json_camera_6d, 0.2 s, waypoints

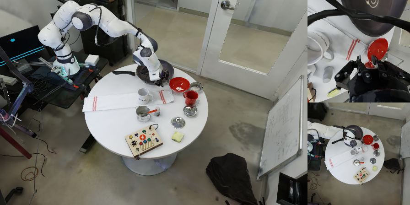R 82 -135 1358, 37 46 81, 70 -71 7, 43. Camera 1061, 0 -65 -76
{"arm": {"position": [0.082, -0.135, 1.358], "rotation": [-0.604, -0.540, 0.586, 0.703, -0.707, 0.074], "gripper": 0.043}}

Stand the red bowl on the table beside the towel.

{"arm": {"position": [0.100, -0.130, 1.363], "rotation": [-0.602, -0.551, 0.577, 0.707, -0.704, 0.066], "gripper": 0.044}}
